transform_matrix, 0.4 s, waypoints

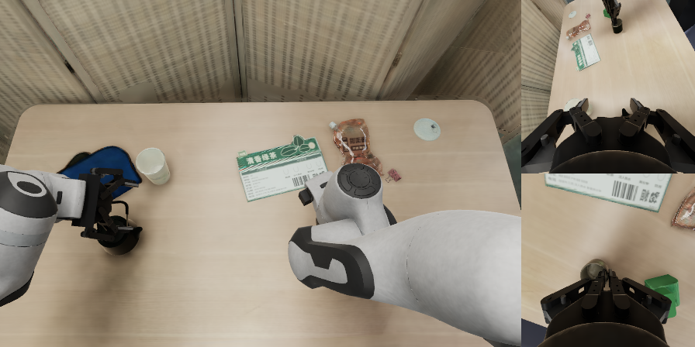R 427 -179 45, -1 2 -100, 39 -92 -2, 7. L 486 250 166, 16 -54 -83, -95 14 -27, 85. Camera 213 -20 903, 41 -2 -91, -6 -100 -1
right matrix: 0.919 0.394 -0.012 0.427 0.394 -0.919 0.017 -0.179 -0.004 -0.021 -1.000 0.045; gripper: 0.007
left matrix: -0.260 -0.953 0.156 0.486 -0.830 0.139 -0.540 0.250 0.493 -0.270 -0.827 0.166; gripper: 0.085

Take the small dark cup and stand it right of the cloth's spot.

right matrix: 0.913 0.408 -0.009 0.430 0.408 -0.913 0.001 -0.185 -0.008 -0.005 -1.000 0.044; gripper: 0.000
left matrix: -0.405 -0.907 0.117 0.521 -0.832 0.313 -0.459 0.308 0.379 -0.284 -0.881 0.161
